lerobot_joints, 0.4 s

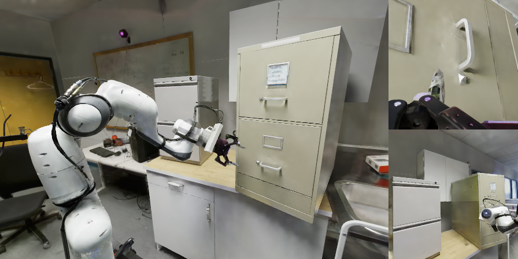R joints -15 -7 -4 -128 -85 139 -10, 560 -334 265, 37 -81 -45, -57 18 -80, 88. Camera -188 -546 590, 82 53 -23, 54 -84 -4
{"j1.pos": -15.3, "j2.pos": -7.2, "j3.pos": -4.3, "j4.pos": -127.8, "j5.pos": -85.2, "j6.pos": 138.8, "j7.pos": -10.0, "grip.pos": 100}

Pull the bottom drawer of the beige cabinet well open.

{"j1.pos": -16.3, "j2.pos": -4.8, "j3.pos": -5.3, "j4.pos": -126.1, "j5.pos": -92.1, "j6.pos": 141.7, "j7.pos": -5.4, "grip.pos": 100}
